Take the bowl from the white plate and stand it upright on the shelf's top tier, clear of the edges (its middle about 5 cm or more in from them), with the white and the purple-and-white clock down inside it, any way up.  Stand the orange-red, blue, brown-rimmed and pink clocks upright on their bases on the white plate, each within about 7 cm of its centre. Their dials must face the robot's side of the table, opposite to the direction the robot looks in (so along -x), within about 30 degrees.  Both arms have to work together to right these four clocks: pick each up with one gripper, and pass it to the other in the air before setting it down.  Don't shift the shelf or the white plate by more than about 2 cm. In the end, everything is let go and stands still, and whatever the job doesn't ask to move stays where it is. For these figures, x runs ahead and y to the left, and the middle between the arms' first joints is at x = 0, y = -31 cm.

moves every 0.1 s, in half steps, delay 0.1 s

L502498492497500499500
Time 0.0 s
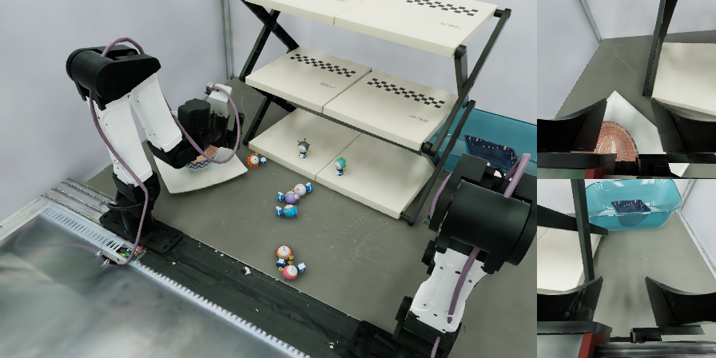C541 R604656402548523585586508449086 L470654483531517594594512467086

L503496482494500501500
L506492466489500502500
L508484455485498502500
L513490441479498503500
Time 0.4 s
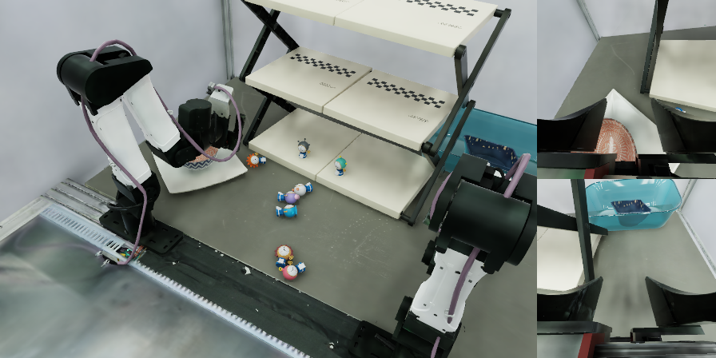C541 R604656402548523585586508449086 L471653480533519593593512465086

L516502430471496510500
L530512429468500512467
L542512433466502513467
L541516440469504514476
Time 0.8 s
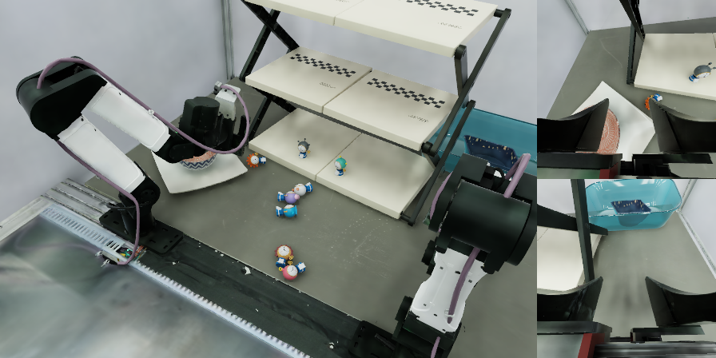C541 R604656402548523585586508449086 L478652469537529588590510458066

L545520443469506514500
L552516446471508510500
L560514448470508509500
L566514447470510509500
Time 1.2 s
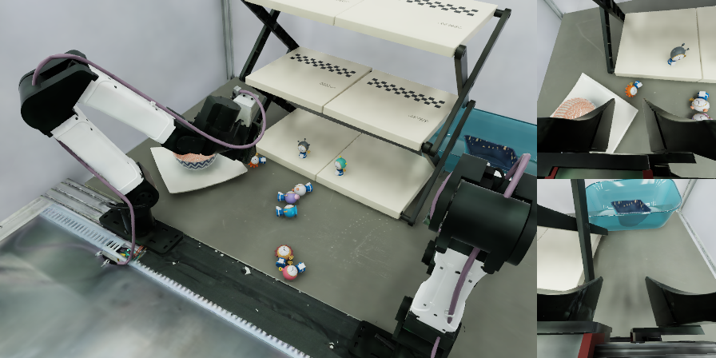C541 R604656402548523585586508449086 L486655459542544579586510449053

L569512447470510509500
L572510445472512508500
L553506459478508506500
L555506455478508506500
